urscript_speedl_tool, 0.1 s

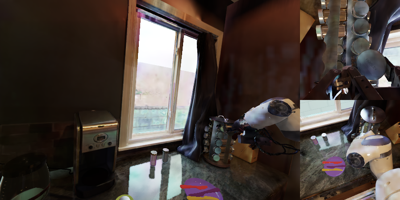R 517 229 723, 7 58 81, -100 1 8, 45. Camera 528, 1 10 100, 100 -8 0

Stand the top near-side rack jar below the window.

speedl(in_tool([0.040, 0.089, 0.005, 0.07, 0.23, -0.64]), a=5)
rq_move(240)
